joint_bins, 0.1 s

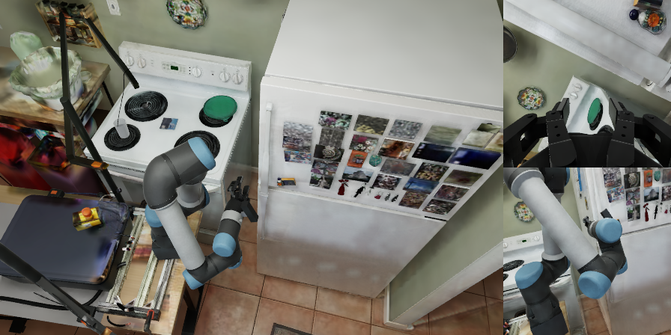R joints -238 -74 131 -249 43 72, 344 41 311, 28 95 -14, 40 -24 -89, 48. Camera 326 -713 1481, 4 58 -81, 100 -6 0

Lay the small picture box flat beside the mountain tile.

128 128 128 128 128 128 144
